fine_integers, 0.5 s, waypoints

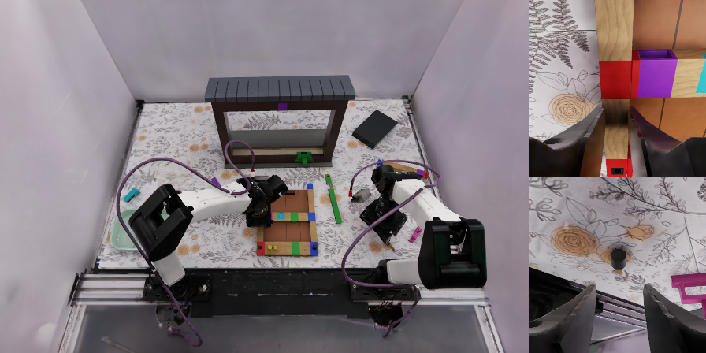R 146 -335 47, -9 -8 -99, 64 -77 0, 40. L 195 59 27, 26 -3 -96, -1 -100 3, 20. Camera -179 23 949, 51 2 -86, 0 -100 -2
14626,-33539,4749,29096,10612,-1777,3989,19483,5898,2750,30829,-123,4092,1997

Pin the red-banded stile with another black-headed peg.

14802,-33381,2457,29035,10726,-1694,3938,19184,6935,2145,31284,-211,3868,0
